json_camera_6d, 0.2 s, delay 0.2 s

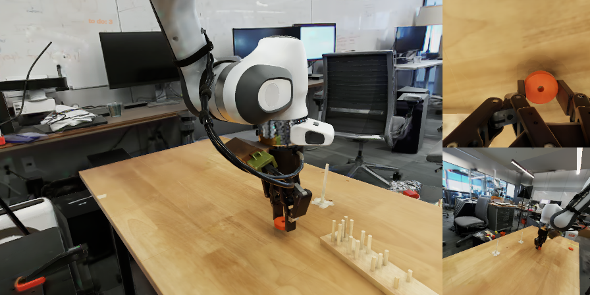R 127 147 594, 8 95 31, -39 -26 88, 36. Camera 357, -7 -95 -31
{"arm": {"position": [0.127, 0.147, 0.594], "rotation": [-0.916, 0.192, -0.353, -0.394, -0.257, 0.883], "gripper": 0.036}}

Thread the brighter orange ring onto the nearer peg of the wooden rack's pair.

{"arm": {"position": [0.149, 0.094, 0.532], "rotation": [-0.918, 0.143, -0.371, -0.396, -0.260, 0.881], "gripper": 0.000}}
